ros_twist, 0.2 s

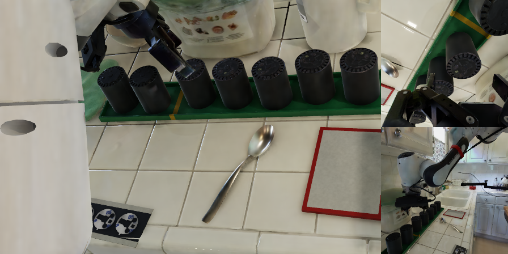R 672 189 114, 17 -29 -94, 86 50 0, 88. Camera 0 -202 708, 60 39 -70, 24 -92 -31

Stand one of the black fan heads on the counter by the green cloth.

twist: {linear: {x: 0.003, y: -0.001, z: -0.007}, angular: {x: 0.00, y: 0.00, z: 0.00}}
gripper: {position: 0.088}
